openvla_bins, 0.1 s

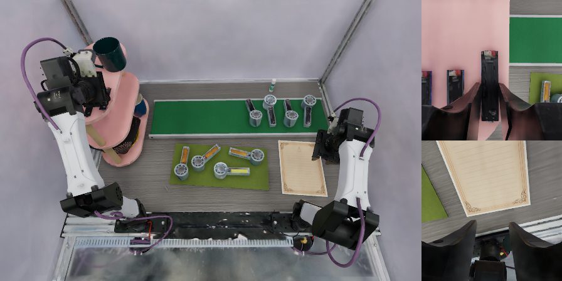R 406 66 853, 11 19 98, 96 25 -16, 43. L -354 -145 760, 1 -38 92, 100 -2 -2, 21. Camera 966, -2 -49 -87

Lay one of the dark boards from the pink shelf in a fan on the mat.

128 128 128 128 128 128 126 128 127 125 127 128 127 24
